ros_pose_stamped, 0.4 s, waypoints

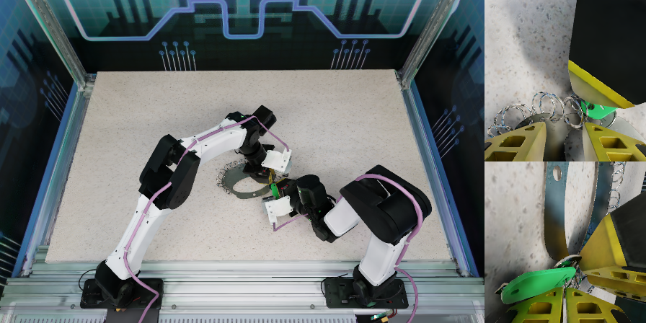R 304 -108 18, 71 46 -54, 47 26 84, 3. L 334 -80 24, -17 -44 -88, -92 39 -1, 28. Camera -159 -2 953, 50 1 -86, 0 -100 -1
right_pose: {position: {x: 0.3037, y: -0.1081, z: 0.0181}, orientation: {x: 0.433, y: 0.763, z: 0.426, w: 0.222}}
right_gripper: {position: 0.0031}
left_pose: {position: {x: 0.3343, y: -0.0801, z: 0.0236}, orientation: {x: 0.536, y: -0.808, z: 0.141, w: 0.200}}
left_gripper: {position: 0.0281}

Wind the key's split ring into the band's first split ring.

right_pose: {position: {x: 0.3048, y: -0.1077, z: 0.0196}, orientation: {x: 0.432, y: 0.761, z: 0.429, w: 0.224}}
right_gripper: {position: 0.0000}
left_pose: {position: {x: 0.3307, y: -0.0747, z: 0.0227}, orientation: {x: 0.532, y: -0.812, z: 0.137, w: 0.200}}
left_gripper: {position: 0.0365}
